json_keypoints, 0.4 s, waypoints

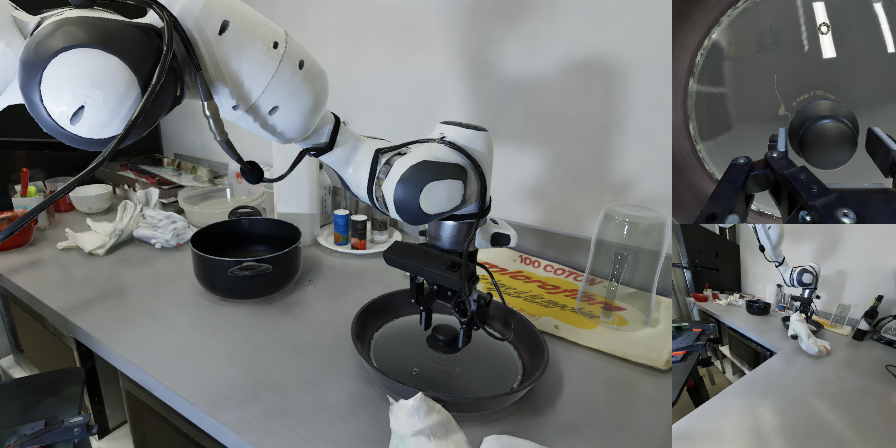R 751 15 55, 0 0 -100, -39 92 0, 66. Camera 329 -525 499, 36 86 -35, 92 -39 0
{"arm": {"points": [751.0, 15.2, 174.8, 767.8, -24.5, 54.8, 734.4, 55.2, 54.9]}}

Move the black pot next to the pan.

{"arm": {"points": [744.7, 27.4, 248.2, 761.4, -12.4, 128.2, 727.6, 66.7, 128.1]}}
